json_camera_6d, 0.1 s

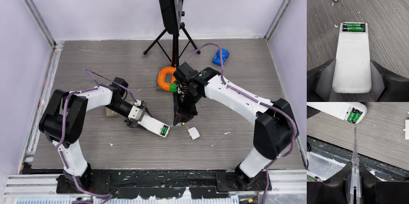R 89 77 903, -34 50 80, 94 11 33, 13. L -25 84 990, 86 47 22, -42 88 -24, 54. Camera 958, -3 -49 -87
{"right": {"position": [0.089, 0.077, 0.903], "rotation": [-0.072, -0.858, 0.508, 0.939, 0.114, 0.325], "gripper": 0.013}, "left": {"position": [-0.025, 0.084, 0.990], "rotation": [0.299, -0.112, -0.947, -0.418, 0.877, -0.236], "gripper": 0.054}}

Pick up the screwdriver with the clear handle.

{"right": {"position": [0.105, 0.059, 0.898], "rotation": [-0.302, -0.887, 0.348, 0.863, -0.099, 0.496], "gripper": 0.000}, "left": {"position": [-0.025, 0.084, 0.990], "rotation": [0.300, -0.113, -0.947, -0.418, 0.877, -0.237], "gripper": 0.035}}
